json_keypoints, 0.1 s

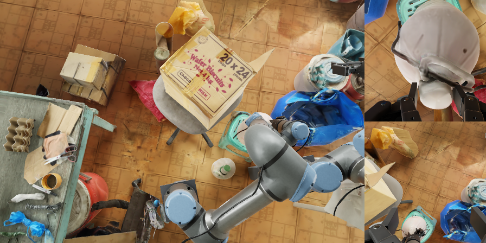R 371 -346 1246, 49 0 -87, -1 -100 0, 87. L 275 -251 639, 26 10 -96, -46 89 -3, 46. Camera 148 244 2105, 16 -3 -99, -20 -98 0
{"right": {"points": [311.8, -345.4, 1350.6, 371.3, -292.1, 1246.3, 370.2, -399.2, 1246.0]}, "left": {"points": [243.7, -263.7, 754.5, 259.7, -221.9, 638.4, 290.2, -280.3, 640.3]}}

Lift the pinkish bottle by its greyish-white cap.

{"right": {"points": [311.8, -345.4, 1350.7, 371.3, -292.1, 1246.3, 370.3, -399.3, 1246.0]}, "left": {"points": [245.9, -268.4, 754.6, 264.9, -240.0, 638.8, 281.5, -260.4, 639.5]}}
